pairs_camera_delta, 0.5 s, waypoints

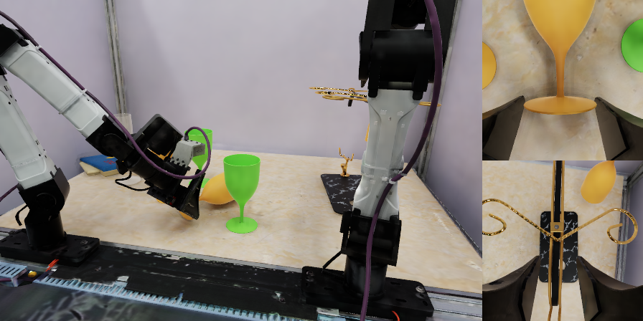R 324 -197 793, 7 23 97, 100 3 -7, 44. L -139 110 791, 50 46 74, 74 22 -64, 86. Camera 403, 0 -94 -33

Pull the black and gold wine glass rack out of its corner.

R: position x=+0 y=+0 z=+0 rotation rx=+0.0 ry=+0.1 rz=+0.0 grip=-1 | L: position x=-9 y=-45 z=-57 rotation rx=-2.5 ry=-0.2 rz=+1.3 grip=+1
